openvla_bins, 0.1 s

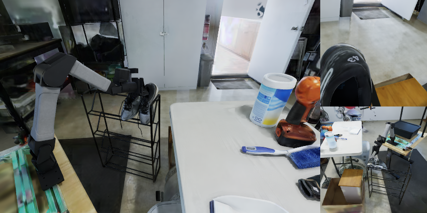R -93 -78 937, 59 -14 80, 81 9 -58, 37. Camera 448, -2 -85 -53

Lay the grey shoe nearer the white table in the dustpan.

128 128 128 128 128 128 129
